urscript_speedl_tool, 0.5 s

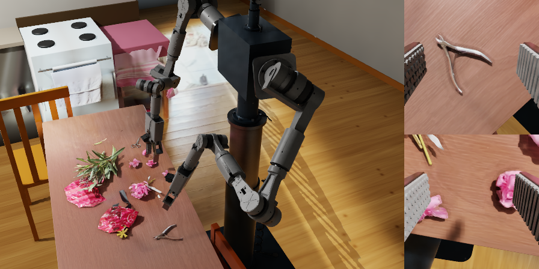R -218 1172 1545, -11 99 -7, -52 0 85, 60. L -114 1103 1186, -35 92 15, 40 0 92, 65. Base. Camera 1261, 0 56 83, 100 0 0

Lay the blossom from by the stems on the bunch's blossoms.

speedl(in_tool([-0.030, -0.046, 0.014, 0.00, -0.08, 0.00]), a=5) # right
rq_move(67) # right
speedl(in_tool([0.000, 0.000, 0.000, 0.00, 0.00, 0.00]), a=5) # left
rq_move(45) # left
set_base([0.000, 0.000, 0.000])
